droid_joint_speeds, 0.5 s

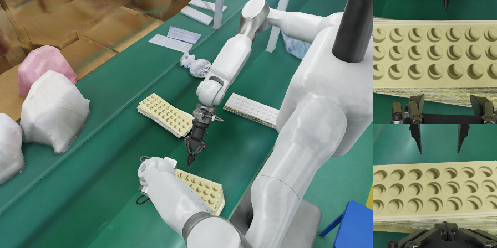R joints 17 72 -86 96 64 -23 -13, 327 200 99, -10 62 -78, 99 15 0, 0. L joints -40 -4 103 -110 -21 20 47, 303 333 102, 4 -31 -95, -99 -16 1, 63. Camera 32 686 1031, 34 -55 -76, -85 -53 0

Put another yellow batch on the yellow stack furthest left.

[0.05, 0.01, -0.02, 0.02, 0.05, 0.01, 0.01, 1.00, -0.03, 0.03, -0.02, -0.02, 0.01, 0.01, 0.05, 0.30]
